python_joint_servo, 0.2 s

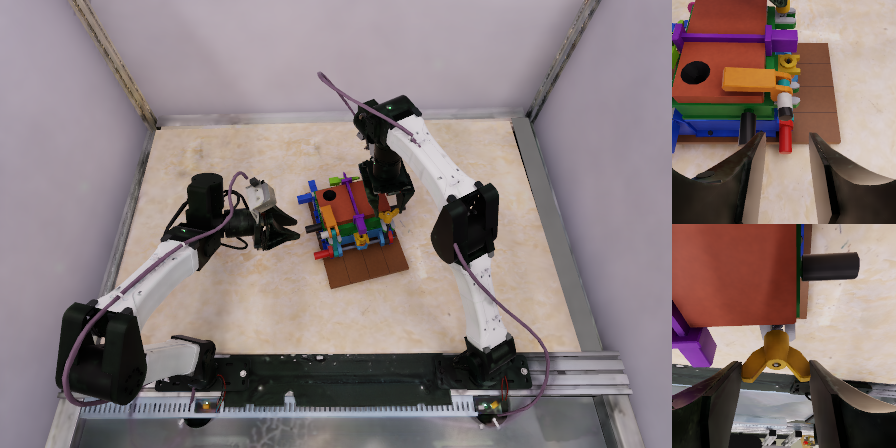R joints 29 129 132 -96 0 17, 333 -112 148, -6 -1 -100, 19 -98 0, 49. L joints -13 71 41 0 60 25, 270 96 180, 22 -94 -25, -97 -24 6, 32. Camera -159 -17 945, 49 3 -87, 0 -100 -3
right.servo_j([0.502, 2.253, 2.305, -1.678, 0.005, 0.297])
right.gripper.move(0.049)
left.servo_j([-0.230, 1.244, 0.715, -0.007, 1.052, 0.428])
left.gripper.move(0.032)

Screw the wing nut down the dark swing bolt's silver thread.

right.servo_j([0.475, 2.203, 2.215, -1.631, 0.004, 0.567])
right.gripper.move(0.007)
left.gripper.move(0.033)
